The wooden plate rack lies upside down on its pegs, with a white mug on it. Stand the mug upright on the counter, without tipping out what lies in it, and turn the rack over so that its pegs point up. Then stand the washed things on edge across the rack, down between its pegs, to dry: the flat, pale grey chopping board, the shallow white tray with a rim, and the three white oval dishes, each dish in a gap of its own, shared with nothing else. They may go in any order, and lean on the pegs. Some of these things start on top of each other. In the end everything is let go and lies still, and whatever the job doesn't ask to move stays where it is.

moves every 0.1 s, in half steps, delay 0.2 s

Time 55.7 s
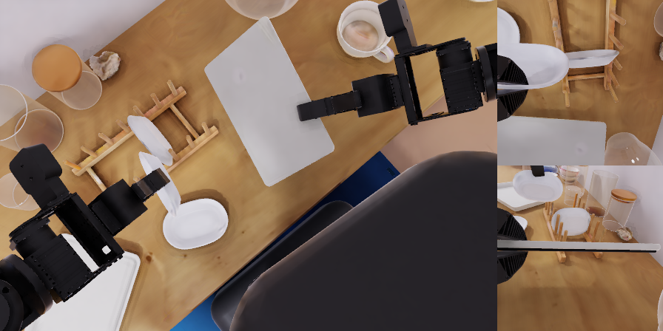C581 R522682300420560494555576534011e640617269 L466680272536579549569442544004e413585177

R456458514510494490490e472516552 L461498523510494487496e503514492
R448458515512494481490e456520575 L454496532515494478496e502520497
R439446516516490487490 L444500529512492481496
R438452507515490484490 L443500534513492480496
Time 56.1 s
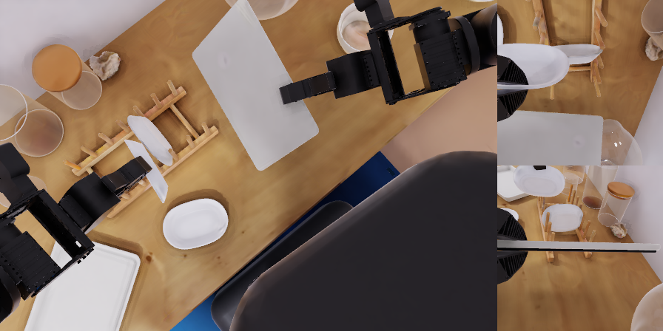C581 R516677304428569496562568539011e636619280 L461679276542572555561432542004e414586176

R433458501516492477490 L441498540515492474496
R441462497514492486490 L448502530511494483496
R436470485514490486490 L472504513504496495496
R433480478516492477490 L495500503
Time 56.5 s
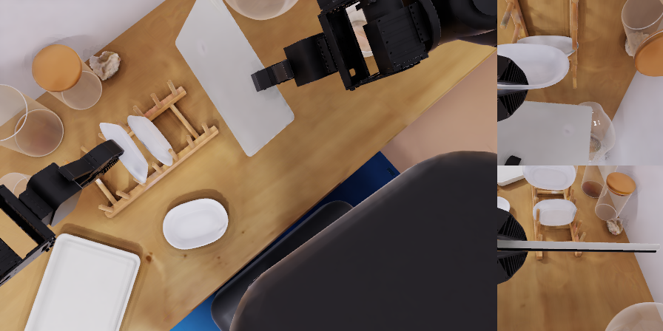C581 R504669307442581502571550550011e621625297 L449679283551556565545418536004e414589179

R439476477510492487490
R445482477510492487490e411510539 L499498504
R451492479513494480490e404502541 L499498504
R444486468511490483490 L499498504
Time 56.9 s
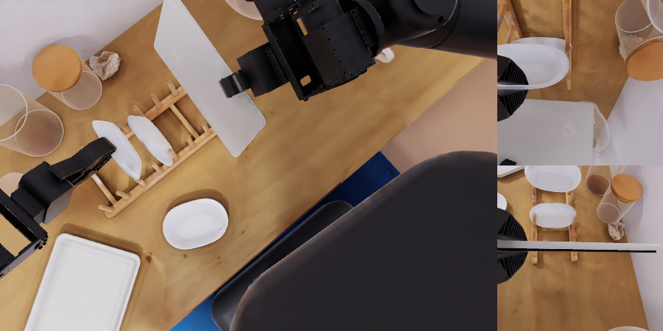C581 R494666304454589508575534557011e602632305 L447679284551555566543417536004e414590180

R466490481506494492490
R475492490508496493490
R474496487506498492490e455442557
R473492489506496492490
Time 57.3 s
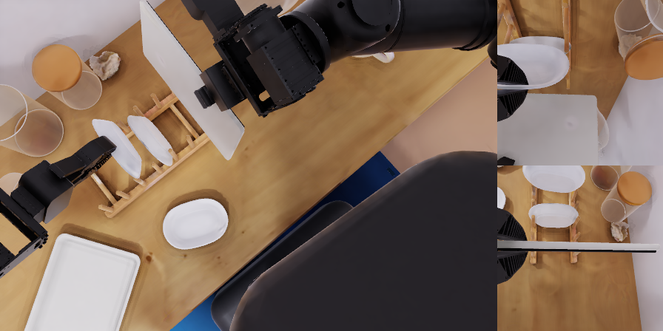C581 R487665300464593512576522561011e587630313 L447679284551555566543417535004e414590180

R481492492508496493490
R482494491505496494490e461458530
R483494492504496495490
R484494495
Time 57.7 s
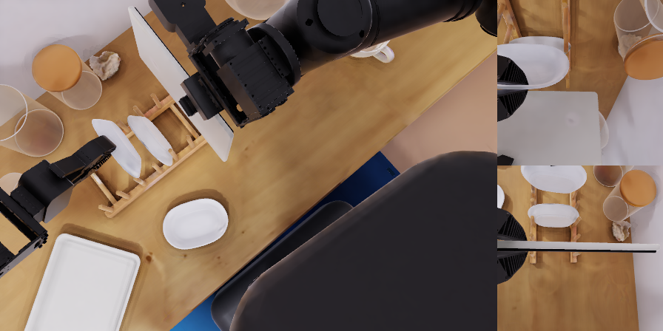C581 R483665299470594515577515562011e579622320 L447679285551555566543417535004e414590180

R486494492503498500490
R488496493502498497490e474468517
R487494494e471466518
R487494497503498500490
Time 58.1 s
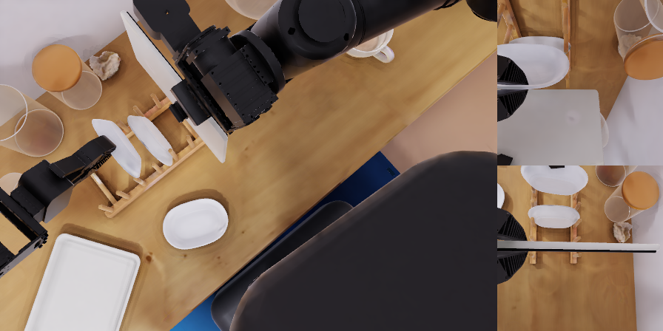C581 R481665297473595517576510564011e574617324 L447679285551555566543417535004e414590180

R492494497
R495496496e495490503
R497496498e498490506
R497494498
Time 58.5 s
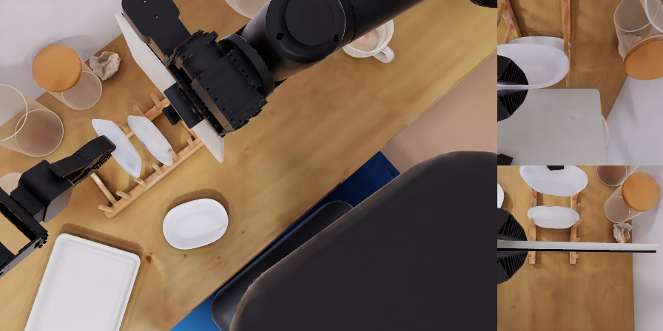C581 R479665297475595518576508564011e570613326 L447679285551555566543417535004e414590180

R497494498
R497496498
hold
hold
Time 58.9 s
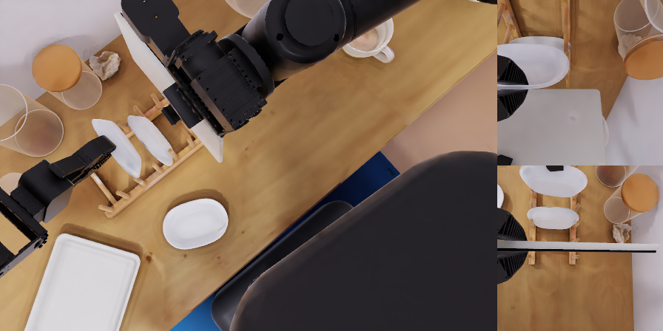C581 R479665297474595518576509564011e570612326 L447679285551555566543417535004e414590180

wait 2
R502510501 L500528500506496499496
R502520501 L500558500512490497496
R503520502 L506558489508492496496
R504522501500502500490e497476510 L507564488
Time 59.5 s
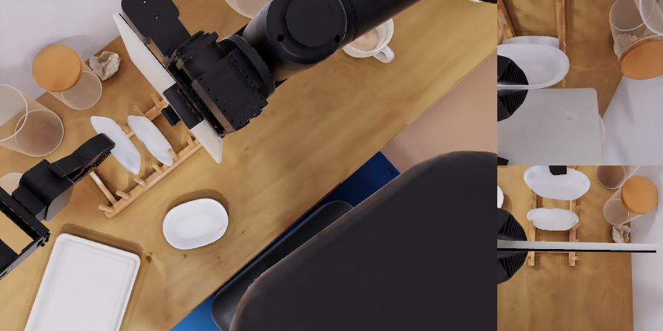C581 R479665297473595518576509565011e570611326 L446681286549552570542416533004e414591181

R503524502e494470513 L502566497501500498496
R505518504 L504558495
R505532504499502502490 L502548491503500492496e511540511
R504550508495502506490 L500540497510500487496e514548514
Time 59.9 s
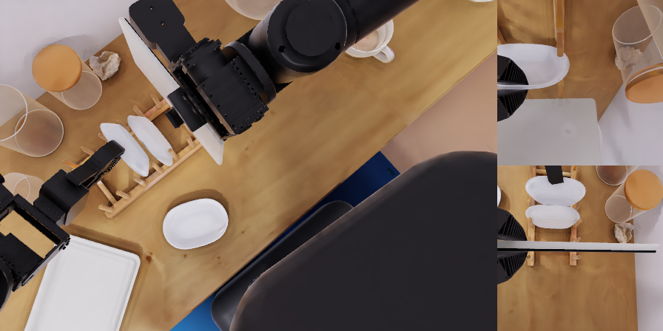C581 R479669297473595518576510564011e571609328 L447692286548549573540414531004e415598184

R511564509492502507490e530506498 L501534496507500491496
R512564507492500507490e530506498 L501522496
R509546507493500505490 L500506500500500500522
R511532506493502505490 L500504500500500500522
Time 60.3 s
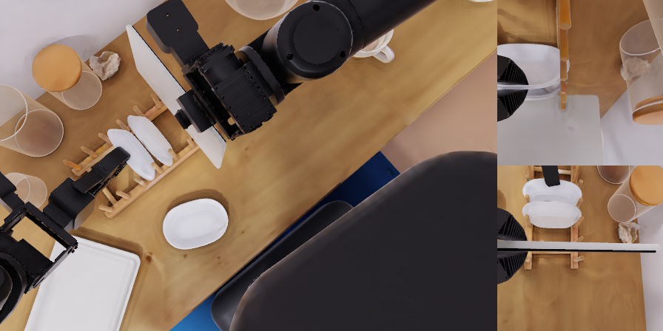C581 R480678298468594514576517563011e575610327 L447700285551543574535410527004e417605187

R508518503496502505490 L500502497500500500519
R506514502 L501500498500500500508
R501506498499500502518 L489486476494496501500
R500504500499500502518 L477472451489494501500
